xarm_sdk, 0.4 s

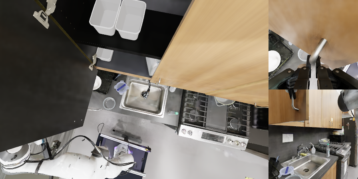R 288 389 610, 42 -54 -73, -80 -60 -2, 11. Camera 460 -4 1379, 18 5 -98, 27 -96 0
arm.set_servo_cartesian([287.9, 389.0, 609.7, -178.8, -42.9, -53.7])
arm.set_gripper_position(101)

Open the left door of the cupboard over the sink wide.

arm.set_servo_cartesian([291.0, 398.7, 612.1, -180.2, -39.7, -55.5])
arm.set_gripper_position(0)
